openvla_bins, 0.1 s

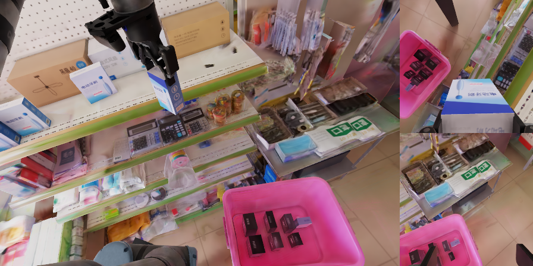R 484 12 309, 30 13 95, 94 14 -31, 88. L -97 -141 506, 16 59 79, -73 -47 49, 70. Camera 468, -16 -59 -79

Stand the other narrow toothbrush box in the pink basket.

128 128 128 128 128 128 255 146 127 144 129 131 133 88
